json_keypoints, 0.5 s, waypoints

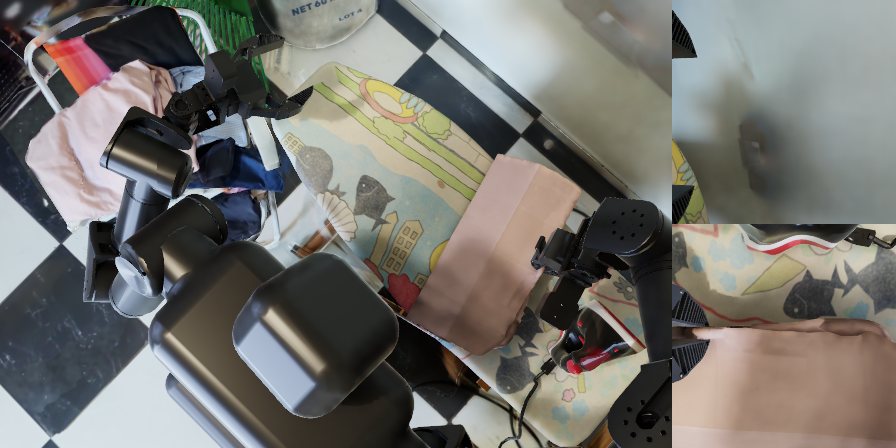R 419 -209 95, -1 0 -100, -26 97 0, 9. L 372 335 193, 93 -26 -24, -28 -96 -4, 94. Camera 77 -18 1221, 12 11 -99, 69 -73 0
{"right": {"points": [420.4, -209.3, 215.2, 423.2, -223.3, 95.2, 415.6, -195.1, 95.3]}, "left": {"points": [259.7, 365.9, 222.7, 356.0, 279.7, 191.2, 387.8, 389.5, 195.8]}}

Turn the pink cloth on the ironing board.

{"right": {"points": [409.1, -154.7, 322.5, 411.3, -165.1, 202.6, 406.5, -145.7, 202.5]}}
